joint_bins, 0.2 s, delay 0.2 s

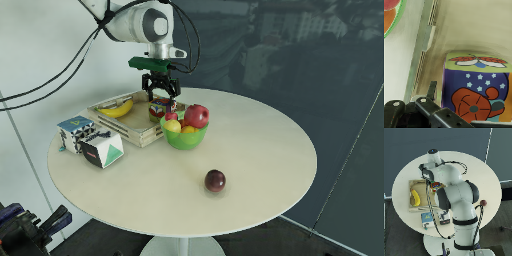R joints 2 41 7 -84 -6 123 1, 708 92 76, -3 0 -100, -19 98 0, 88. Camera 156 -412 387, 73 48 -49, 56 -83 3

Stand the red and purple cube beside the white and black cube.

128 129 128 128 128 129 128 254
